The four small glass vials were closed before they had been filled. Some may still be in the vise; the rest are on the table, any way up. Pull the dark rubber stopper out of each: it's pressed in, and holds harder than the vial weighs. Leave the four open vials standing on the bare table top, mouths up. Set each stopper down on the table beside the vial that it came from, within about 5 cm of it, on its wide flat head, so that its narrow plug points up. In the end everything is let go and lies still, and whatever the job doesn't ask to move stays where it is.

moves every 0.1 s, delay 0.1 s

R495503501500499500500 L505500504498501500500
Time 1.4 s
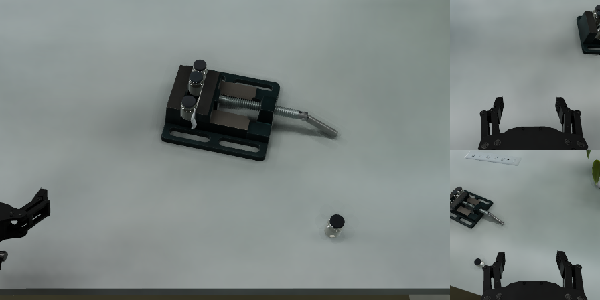C560 R580629331477557579596501528072e621620208 L443661331511557581599501485073e424655206

R489506503501497500500 L511499507497502501500
R479511505502496501500e507486501 L521497515496503501500
R472515506502495501500e508486504 L529497520494503501500
R474519503500495500500 L528495520495503501500
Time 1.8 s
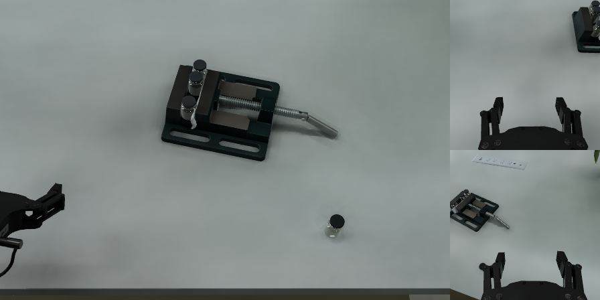C560 R573633332472554579595502532072e622618209 L451661335515563577598499482073e423654215

R473516505501495500465 L524496520495503504460e470481548
R471515507502494501465 L526496522495504504460
R474515506502495501476 L523496520496504504468
R474515506501495501493 L524496520495503503488e497482543
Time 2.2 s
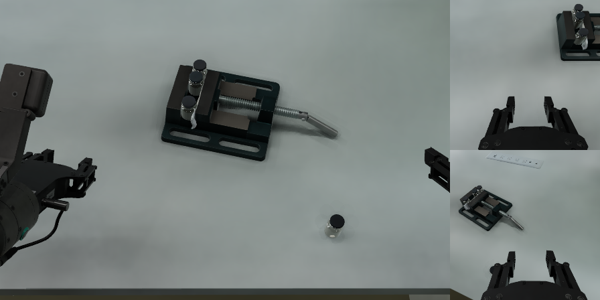C560 R562639334466552578592501539038e622619213 L461660343516569571597501477033e417648233

R471516507502495501500 L526496521494503503500
R473514506502495501500 L523494521496503503500
R472515505501495501500 L526495520495503502500
R471515507502495501500 L528498520494503502500e510477539
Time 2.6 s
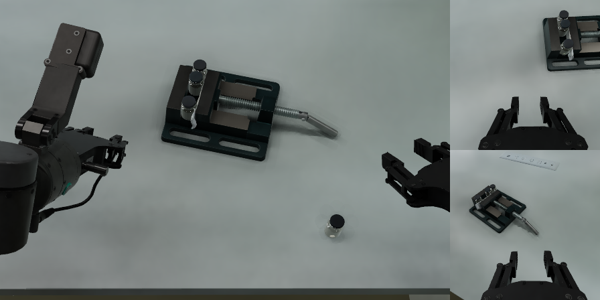C560 R552645337461550577589501545037e618624217 L471660350517576563596501473030e419642248

R473514506502495502500 L525496520495503502500
R474514506501495502500 L525497521495503502500
R472515507501495501500 L529498521494503502500
R473514506502495501500 L527498520495503502500
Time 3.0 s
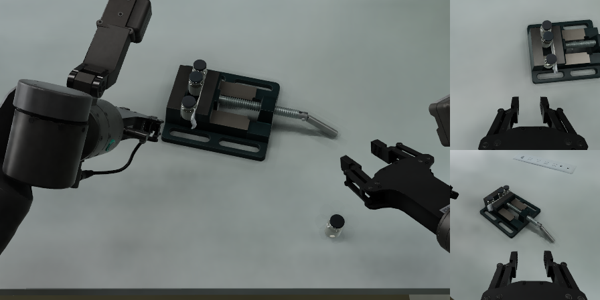C560 R542650339455547576586501550037e615628221 L481660357518580557595501469030e423634260

R472515507502495501500 L522498518495503502500e512471527
R470517507502494501500 L519500516494504502500e511468526
R473514506501495501500 L513499514496503502500
R477513506501496501500 L509499509497502502500
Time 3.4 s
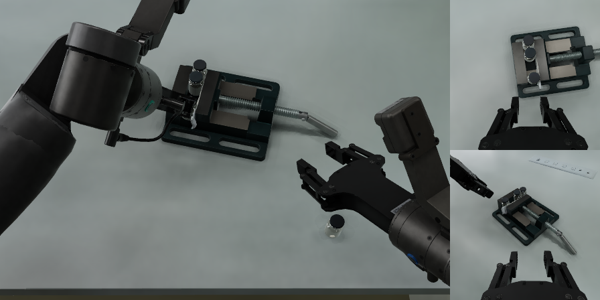C560 R530656341449545573582501557037e610633226 L490660363519585549594500465030e429624270

R478511506502496501500 L506501506
R479512504501496500500 L506501505e497481509
R483510504501497500500 L504501504499500500500e494480509
R490505503 L497500504
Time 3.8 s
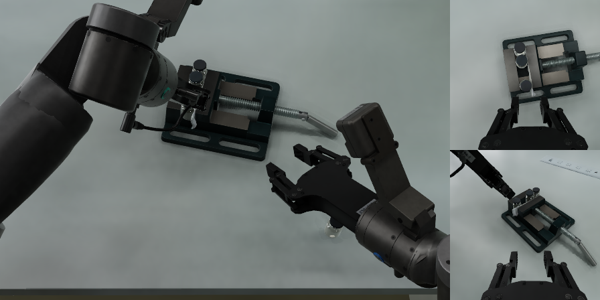C560 R521661343444542571579500561037e605636230 L493661365519587546593499463030e431618274

R492505502500498500500 L497500503
R492504503
R492504502501499501500 Le492485505
R493503502501499501500 L499500502e490481506
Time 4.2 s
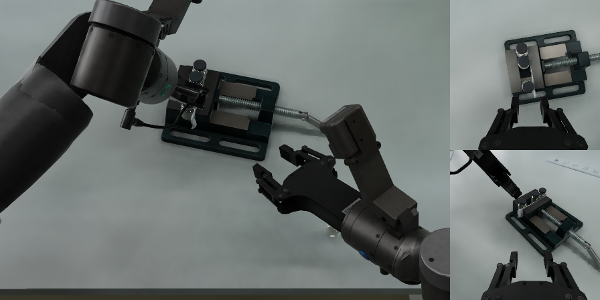C560 R518662344443542571578500563037e603638231 L494661365520587545593498463030e430615275

R493504501 L495499504
R493504502500498500500
R493503502 L502502499
R497502502 L501503499e493483505
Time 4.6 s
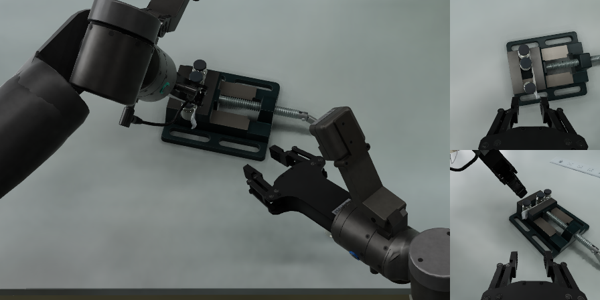C560 R516664344441541570577500564037e602638232 L493661366518587546593500463030e428611276

Le493483504
L494498503
hold
L501502499
